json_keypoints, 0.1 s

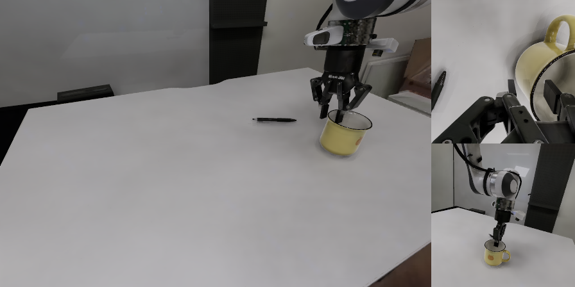R 548 -141 72, -17 -1 -98, -98 -7 17, 39. Camera 260 346 341, 70 -37 -61, -45 -89 2
{"arm": {"points": [568.9, -140.2, 190.0, 576.9, -139.3, 66.7, 519.3, -143.6, 76.9]}}

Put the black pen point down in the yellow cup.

{"arm": {"points": [585.7, -130.1, 232.5, 595.0, -129.2, 109.3, 537.4, -131.7, 118.8]}}
